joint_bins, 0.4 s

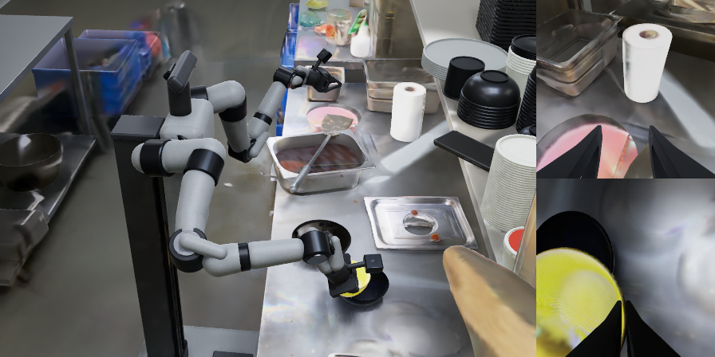R joints -13 67 -2 -113 91 64 9, 516 -300 135, 43 32 -84, 17 -95 -28, 3. L joints -4 15 64 -119 -9 59 -44, 448 635 259, 82 46 -34, 48 -88 0, 37. Torso joints 649. Base. Camera 429 -1488 1276, -9 82 -56, 99 11 0

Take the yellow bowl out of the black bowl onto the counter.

196 194 188 111 180 89 126 0 128 128 128 128 128 128 128 107 128 128 128 128
